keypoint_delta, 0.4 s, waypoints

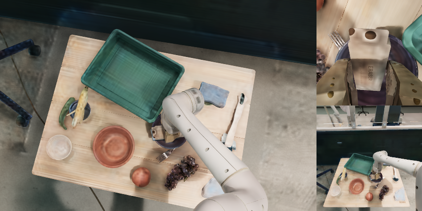R 35 1334 180, -22 96 -19, -24 13 96, 55. Camera 1407, 1 98 21, 100 -1 0

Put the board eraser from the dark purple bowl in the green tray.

R498451499495507541513495462
